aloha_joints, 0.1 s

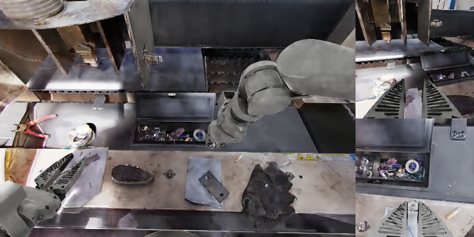R joints 61 -37 -130 -84 162 -42 -40, 566 -151 64, 15 10 -98, 4 -99 -10, 24. L joints 95 25 -26 -145 -34 33 -7, 478 285 121, 92 -21 -34, -22 -98 0, 39. Camera 279 -31 616, 59 1 -81, 2 -100 0
[1.666, 0.432, -0.457, -2.532, -0.594, 0.580, -0.124, 0.32, 1.064, -0.639, -2.266, -1.472, 2.828, -0.733, -0.703, 0.20]

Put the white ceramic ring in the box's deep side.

[1.666, 0.432, -0.457, -2.532, -0.594, 0.580, -0.124, 0.33, 0.993, -0.603, -2.178, -1.453, 2.766, -0.640, -0.684, 0.15]
